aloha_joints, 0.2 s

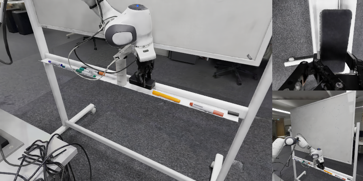R joints -25 34 -9 -108 23 151 43, 567 -373 52, 21 -3 -98, 97 -8 21, 53. Camera -91 -676 479, 73 40 -55, 48 -88 0
[-0.442, 0.598, -0.151, -1.891, 0.396, 2.639, 0.756, 0.61]

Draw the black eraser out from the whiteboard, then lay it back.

[-0.463, 0.452, -0.165, -2.081, 0.392, 2.647, 0.690, 0.14]
